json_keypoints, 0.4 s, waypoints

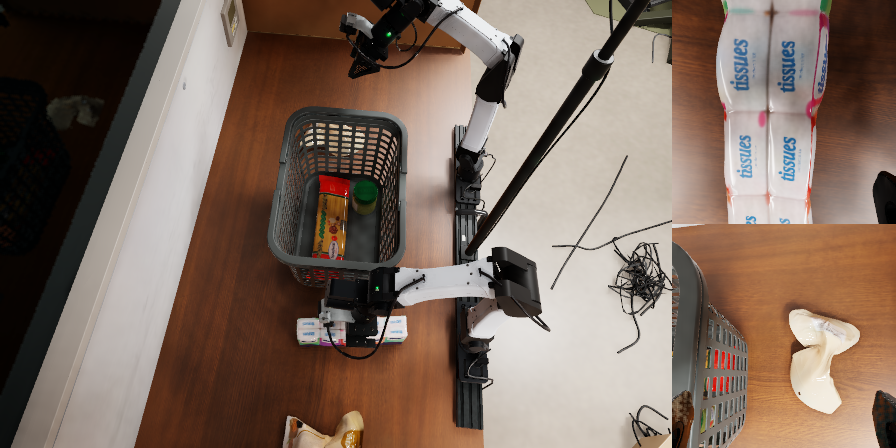R 361 -333 345, 58 15 -80, 3 -99 -17, 83. L 299 261 105, 18 3 -98, 14 -99 0, 97. Camera 324 595 1235, 3 -47 -88, -99 -11 2
{"right": {"points": [290.9, -351.5, 440.7, 359.6, -282.3, 353.7, 362.3, -384.1, 336.2]}, "left": {"points": [278.3, 257.7, 223.3, 307.3, 203.2, 105.0, 291.4, 319.1, 105.5]}}

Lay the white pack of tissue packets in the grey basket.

{"right": {"points": [291.0, -351.4, 440.7, 359.6, -281.5, 353.9, 362.4, -384.4, 336.1]}, "left": {"points": [279.3, 258.9, 166.1, 306.8, 203.3, 47.9, 292.9, 319.7, 48.0]}}
